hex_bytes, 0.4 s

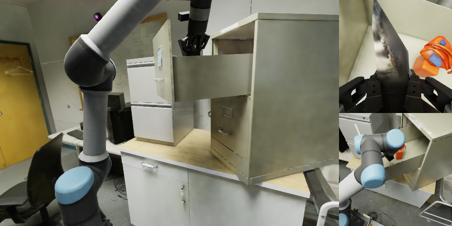R 110 -71 780, -8 82 56, 89 -19 41, 35. Camera 563, -1 23 97, 100 6 0

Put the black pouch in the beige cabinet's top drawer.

7C376AA82AF485B5FFFFD
